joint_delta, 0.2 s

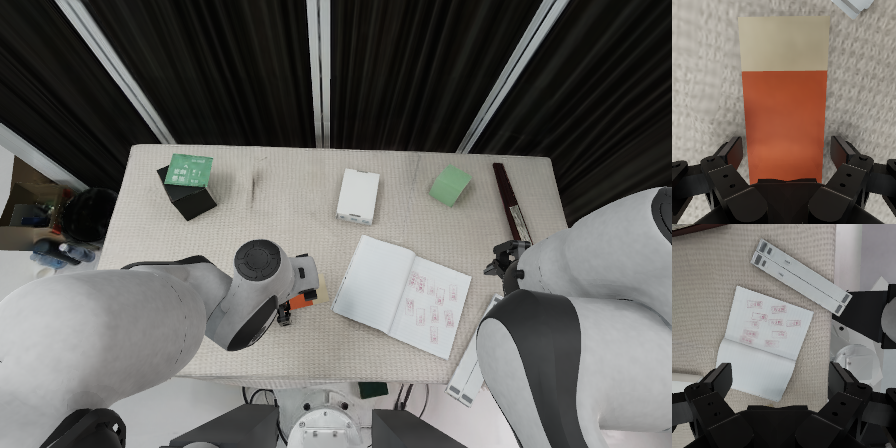R joints 0 -40 -1 -153 0 112 46, 331 -252 310, 0 1 -100, -100 3 0, 85. L joints -7 14 -10 -155 14 168 -2, 373 111 8, 0 0 -100, -96 -27 0, 79. Camera 234 -2 863, 36 0 -93, 4 -100 2

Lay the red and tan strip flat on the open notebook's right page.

L501507500503499504502496
